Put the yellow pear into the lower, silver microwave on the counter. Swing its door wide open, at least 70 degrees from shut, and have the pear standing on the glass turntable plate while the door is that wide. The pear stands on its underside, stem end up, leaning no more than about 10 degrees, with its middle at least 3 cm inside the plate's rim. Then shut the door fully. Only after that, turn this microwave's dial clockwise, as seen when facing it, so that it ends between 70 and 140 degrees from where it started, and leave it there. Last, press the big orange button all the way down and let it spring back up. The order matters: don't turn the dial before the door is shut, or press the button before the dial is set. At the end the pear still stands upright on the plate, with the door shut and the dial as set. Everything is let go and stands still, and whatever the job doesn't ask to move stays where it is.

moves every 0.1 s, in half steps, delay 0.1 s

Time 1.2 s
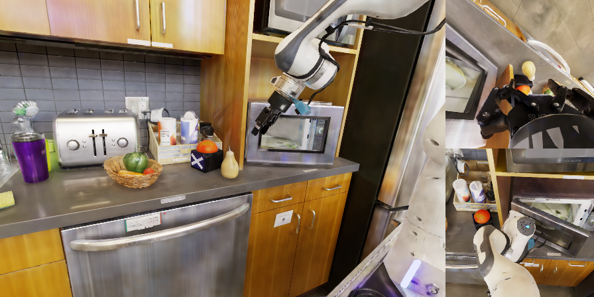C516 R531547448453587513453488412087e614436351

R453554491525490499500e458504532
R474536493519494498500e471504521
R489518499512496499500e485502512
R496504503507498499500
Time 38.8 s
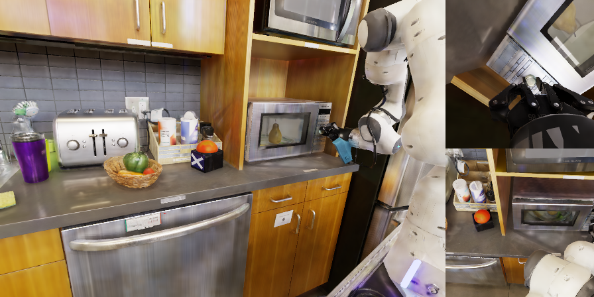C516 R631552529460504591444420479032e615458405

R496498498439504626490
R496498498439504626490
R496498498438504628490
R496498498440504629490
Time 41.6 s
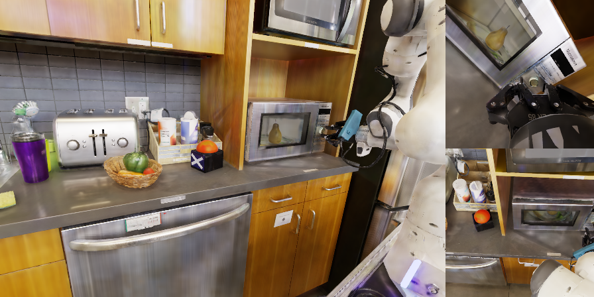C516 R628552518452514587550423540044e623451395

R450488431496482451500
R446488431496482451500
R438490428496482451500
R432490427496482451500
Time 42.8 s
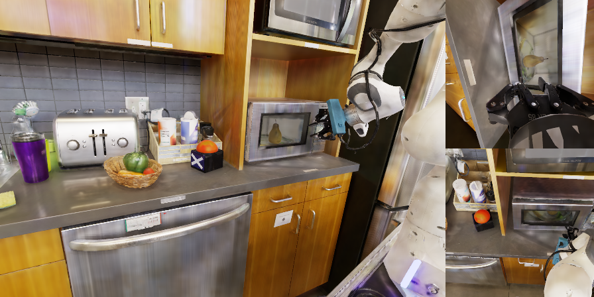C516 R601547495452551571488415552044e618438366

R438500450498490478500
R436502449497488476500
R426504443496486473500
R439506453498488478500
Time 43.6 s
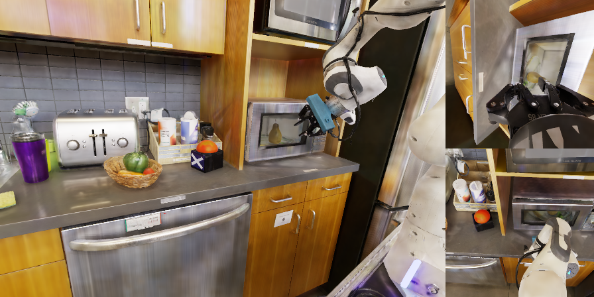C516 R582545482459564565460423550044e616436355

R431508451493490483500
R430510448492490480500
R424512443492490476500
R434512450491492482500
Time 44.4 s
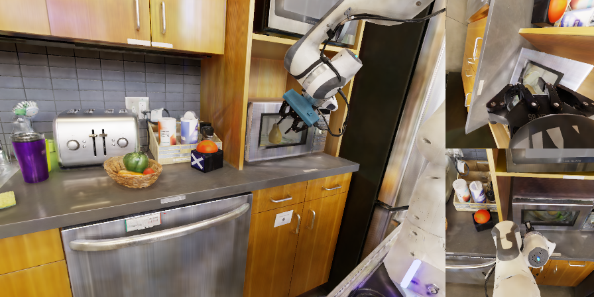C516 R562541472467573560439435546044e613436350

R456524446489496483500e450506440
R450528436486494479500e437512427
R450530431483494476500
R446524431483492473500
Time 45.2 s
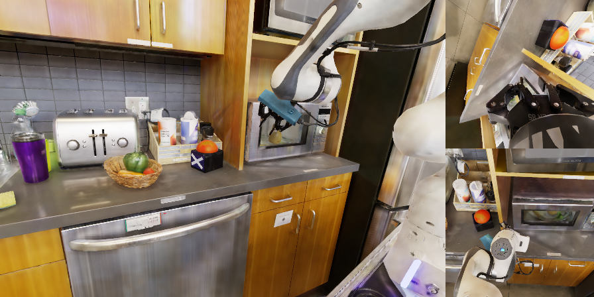C516 R543541459478580556422452539044e598440332

R453506460486498479500
R445502467486498479500
R438502477487498477500
R422502477485496477500
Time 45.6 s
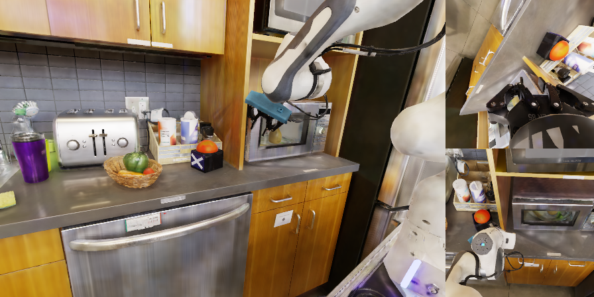C516 R534541453486583553415462536044e592444325

R436500485486498484500
R431500498487498486500
R426500511487500486500
R414502518487498486500e440512550
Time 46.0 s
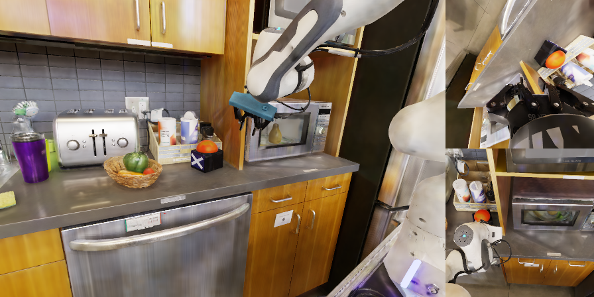C516 R524542451493585552410472533044e585446324

R430500518487500491500
R429498528487502495500
R428496539488502496500
R418496550488502498500
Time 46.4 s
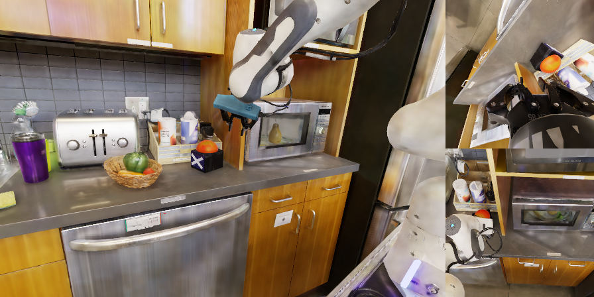C516 R514543454498586551407479531044e577449330

R432494539488504501500
R431490545489504503500
R429486551489504503500
R423484557492504503500
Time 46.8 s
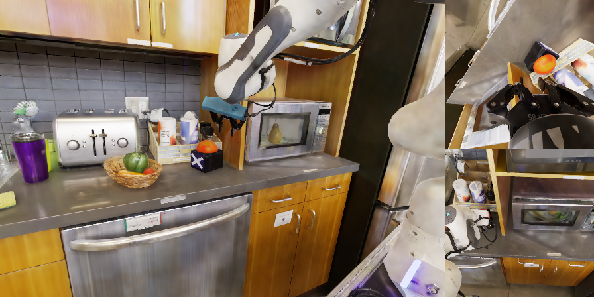C516 R506546460500587550407482531044e570452338

R434482549492504503500
R438480546495504502500
R441478539495502502500
R441476535494502503500
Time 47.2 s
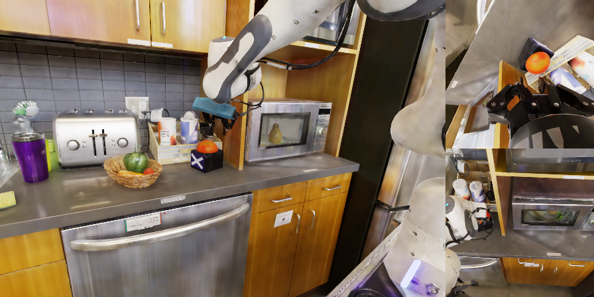C516 R499547467501587549406483531044e564455345

R444476530493502505500
R450474526495502506500
R455470522495502506500e477524515
R457468518495500506500
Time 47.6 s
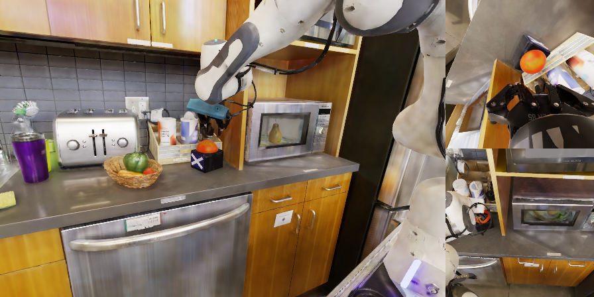C516 R494549472502587549406485532044e559459348

R456468515494500508500
R456468515494498508500
R458468516492498507500
R462466512492498507500
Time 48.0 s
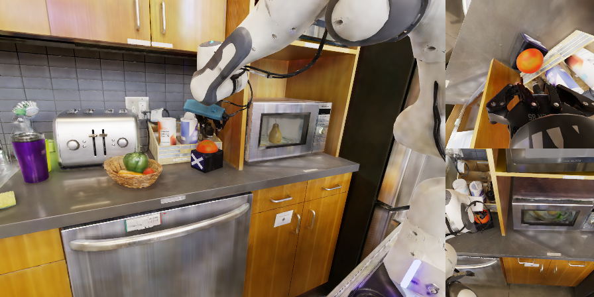C516 R492549474503587549407485532044e557462349

R467464508492498507500
R470462502494498508500
R470462500493498510500
R471462499493498510500
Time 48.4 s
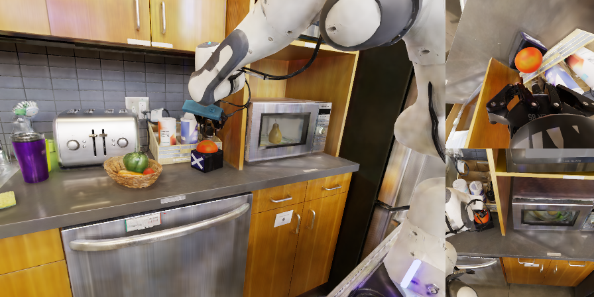C516 R491550475504587549407486532044e555463350

R471462499493498510500
R476464499494500508500
R487472500495500504500
R496482500
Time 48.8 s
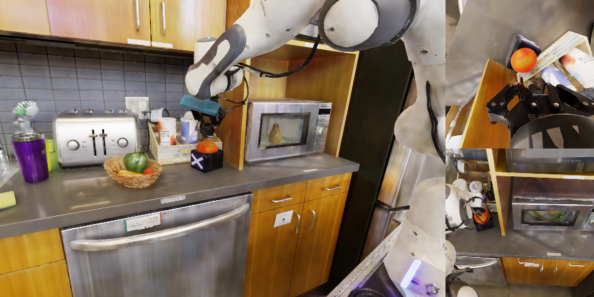C516 R488546475501588547407484532044e555463351

R503494499
R504500497
R504504497
R504502497
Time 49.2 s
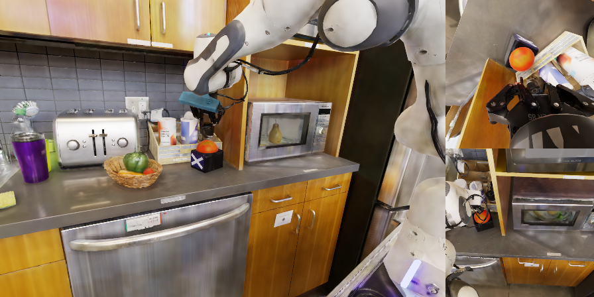C516 R487545475500588547407483532044e556463351

R504502497
R504502497
R504502497
R504502497
R504502497
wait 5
R499508497501500503460
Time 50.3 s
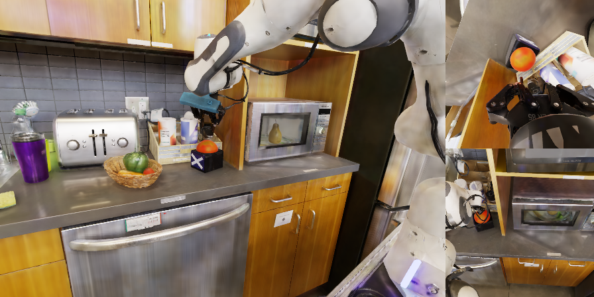C516 R488545475501589546407484533044e556463351

R498516499501500503460
R496526498502500501460
R493532501502500501469
R490536502501498503478
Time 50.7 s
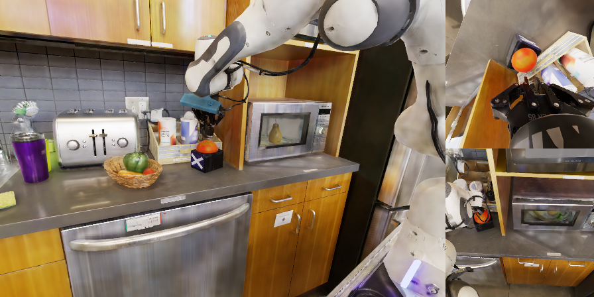C516 R489547475501589546407484533017e556463351

R490538506503500504487
R491538509
R491536513
R492530516
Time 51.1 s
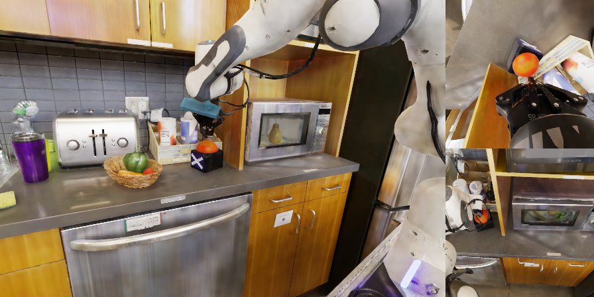C516 R489551473500589545407484533000e555463351

R491530518
R490530520
R490526520
R490528520
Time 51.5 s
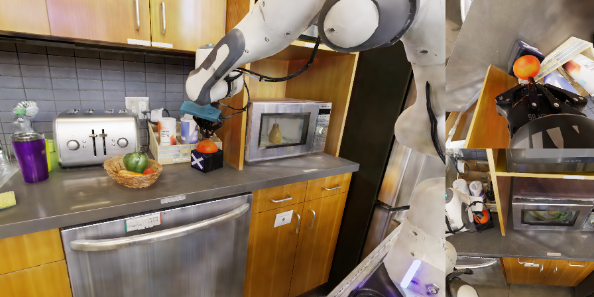C516 R489553472500590544407484533000e555463351

R492528520
R490526520
R492522520
R490518520
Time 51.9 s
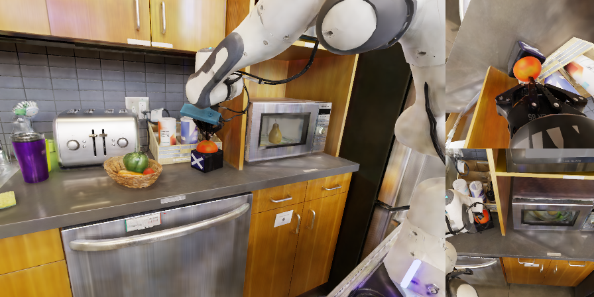C516 R489556472500590544407484533000e554464351

R490514520
R491512518
R491512518
R491512518
R492512516
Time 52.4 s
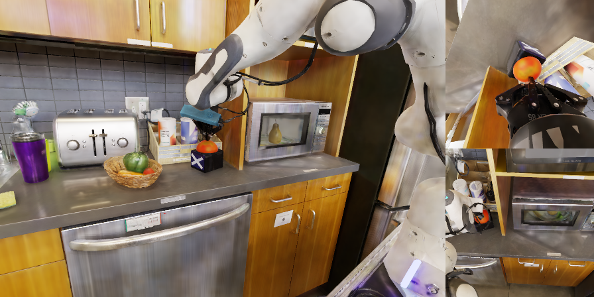C516 R488556473500589545407483533000e554465352

R494512512
R494508511
R495504506
R496506503
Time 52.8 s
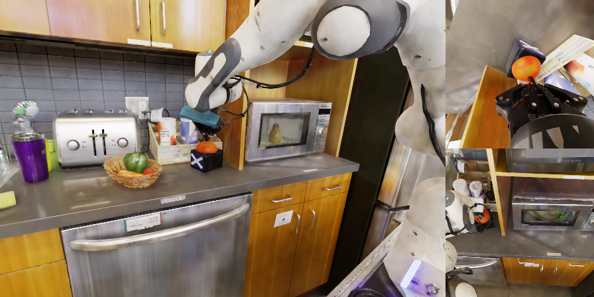C516 R488557475499588547407482533000e553466352

R498506499
R502506496
R503506495
R503506495
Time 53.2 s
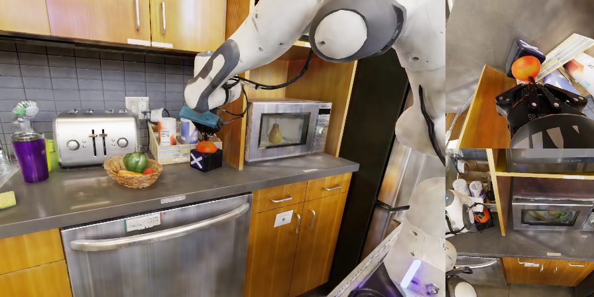C516 R487557476500588547407482533000e552467352

R503506495
R503506495
R503506495
R503506495
R503470490498500499540
R505436487498500499540
R509412464498500499540
R515392440496500498540
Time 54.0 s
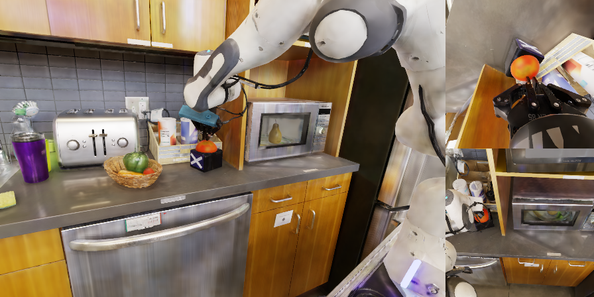C516 R486555476499588548407482532016e553466351

R521384416496500498540
R527386399494500499540e573430425
R533420416493502501540e563442443
R537456442493504501540
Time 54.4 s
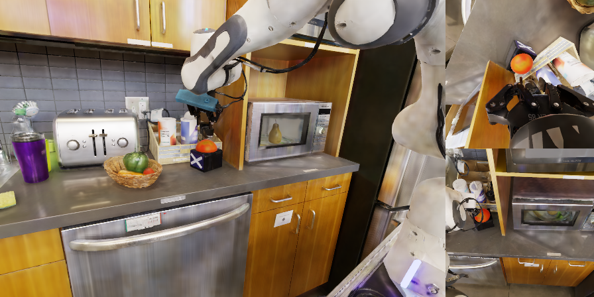C516 R485540468499587549406482530051e557462345

R537484467494506499531
R540494484495506497522
R535494489495506497514
R531488489496506498505
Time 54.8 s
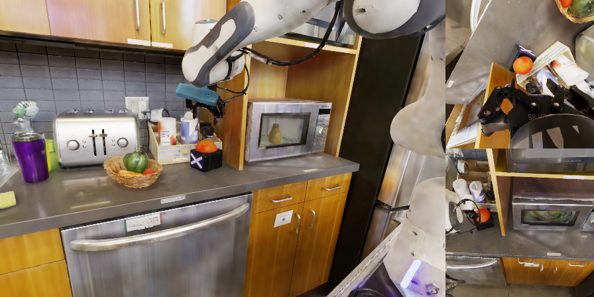C516 R486538464499588548406482530084e559459341

R523488487
R515490485
R506496488
R501500494
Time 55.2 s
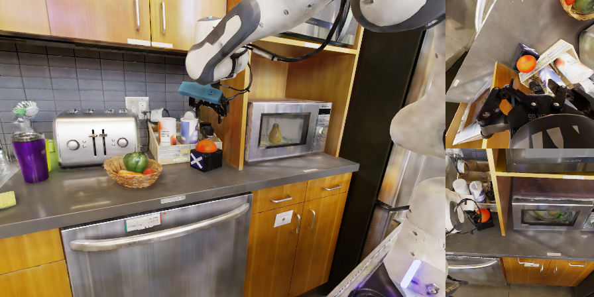C516 R489536463501588547407483533086e561458340

hold
hold
R498502504
R496500503
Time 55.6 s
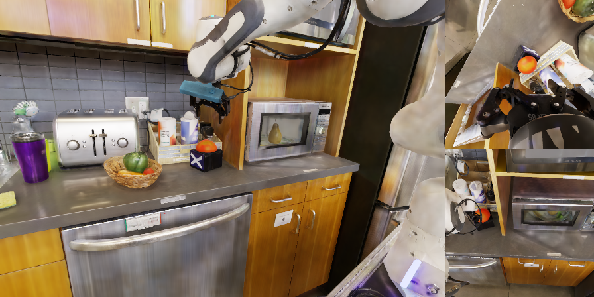C516 R490536462500589546407483533086e563456340

R496500503
R496500503
R496500503
R498500504
R498500504
R498500504
R498500504
R498500504
R498500504
R496500503
R496498503
R496498503
